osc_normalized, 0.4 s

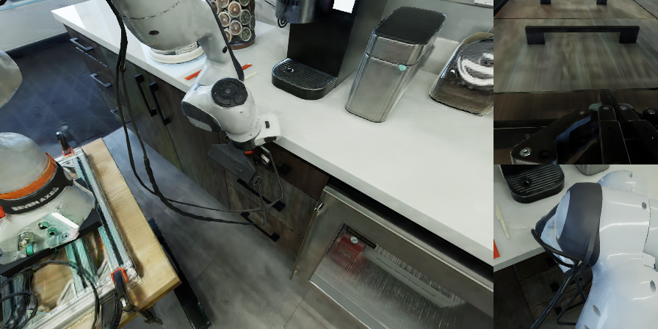R 512 -135 -138, 31 11 -94, -22 97 4, 0. Camera 190 -531 451, 38 53 -76, 80 -60 -2

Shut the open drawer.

[0.001, 0.000, 0.004, -0.003, 0.004, -0.001, 0.99]
